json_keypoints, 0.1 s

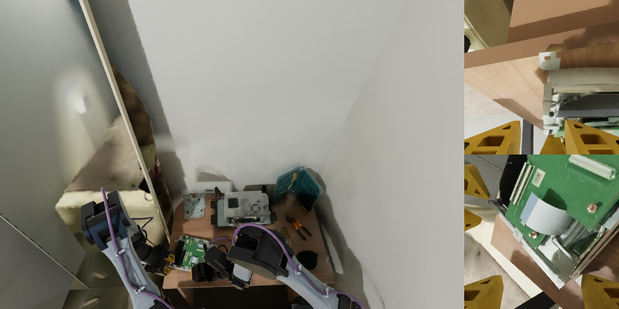R 180 169 52, 18 69 -70, 30 -72 -63, 54. L 205 294 47, -12 -53 -84, 97 -24 2, 28. Camera -67 70 1005, 67 -4 -74, -4 -100 2
{"right": {"points": [158.6, 86.1, 136.2, 169.3, 195.2, 74.9, 191.6, 142.1, 28.8]}, "left": {"points": [218.7, 357.0, 147.8, 228.0, 287.8, 47.3, 181.8, 299.2, 46.5]}}

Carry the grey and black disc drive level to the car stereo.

{"right": {"points": [157.4, 84.0, 124.8, 166.2, 191.2, 59.8, 188.6, 136.1, 14.8]}, "left": {"points": [224.1, 361.4, 134.0, 232.9, 292.4, 33.5, 187.8, 303.5, 32.7]}}
